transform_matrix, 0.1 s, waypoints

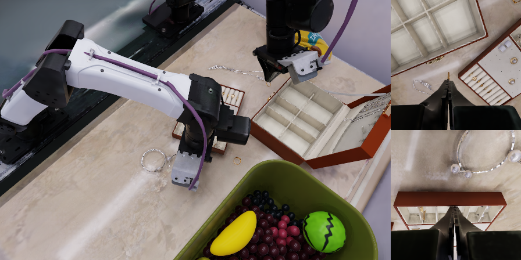R 366 -27 36, -5 -2 -100, -89 -45 5, 0. L 420 184 146, 41 -15 -90, -42 -91 -4, 1. Camera 529 -248 645, -28 35 -89, 76 65 2
right matrix: 0.454 -0.890 -0.049 0.366 -0.891 -0.454 -0.015 -0.027 -0.009 0.051 -0.999 0.036; gripper: 0.000
left matrix: 0.810 -0.417 0.412 0.420 -0.390 -0.908 -0.152 0.184 0.438 -0.037 -0.898 0.146; gripper: 0.001

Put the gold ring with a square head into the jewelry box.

right matrix: 0.446 -0.893 -0.050 0.366 -0.895 -0.446 -0.028 -0.031 0.003 0.057 -0.998 0.023
left matrix: 0.873 -0.029 0.487 0.478 -0.010 -0.999 -0.042 0.210 0.488 0.032 -0.872 0.141; gripper: 0.000
